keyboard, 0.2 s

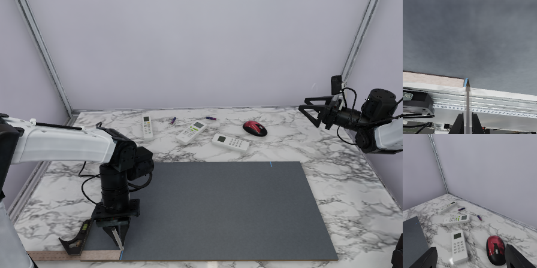R 314 445 651, -82 -1 57, 56 19 81, 68. L -204 594 302, 0 89 -45, 99 7 15, 7. Camera 656, -1 65 76, 100 1 0

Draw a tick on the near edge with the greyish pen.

L> d3 r10 w4 i3 e3 l3 x7
